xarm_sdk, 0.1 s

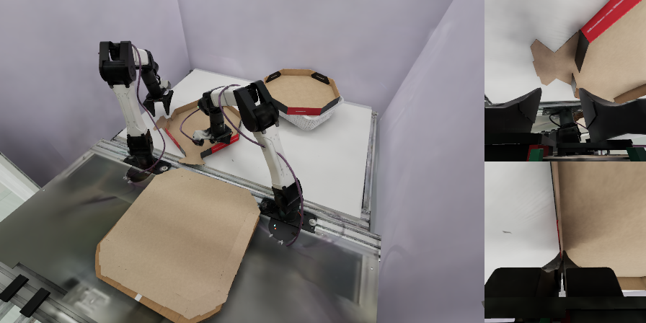R 227 43 19, -1 -2 -100, 49 87 -2, 1. L 251 404 59, 2 -16 -99, 31 -94 16, 71. Camera -439 -318 735, 61 26 -74, 40 -92 0
right.set_servo_cartesian([227.1, 43.4, 19.4, -178.8, 0.2, 150.4])
right.set_gripper_position(11)
left.set_servo_cartesian([251.0, 404.0, 59.3, 170.6, 1.8, 18.2])
left.set_gripper_position(699)

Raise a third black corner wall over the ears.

right.set_servo_cartesian([227.0, 43.3, 19.3, -178.7, 0.2, 150.3])
right.set_gripper_position(0)
left.set_servo_cartesian([240.0, 404.5, 67.3, 166.6, 1.3, 15.6])
left.set_gripper_position(689)
